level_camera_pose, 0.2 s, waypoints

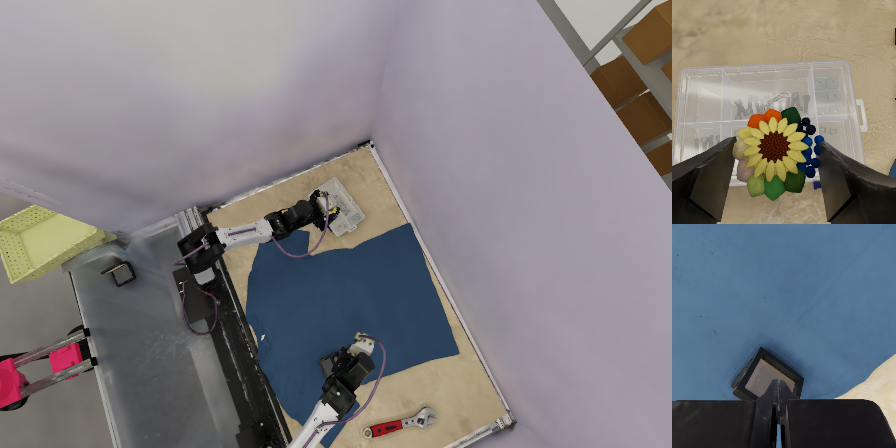R 31 1211 -168, 14 92 37, 88 6 -47, 0. L -23 1216 345, 74 48 47, 53 1 -85, 64. Camera 1313, 0 97 23, 100 0 0
R508803208514592537588506453000 L494804336574548547553501415064

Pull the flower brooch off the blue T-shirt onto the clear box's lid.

R508797207523589540584503446000 L496803339577546545550500414040
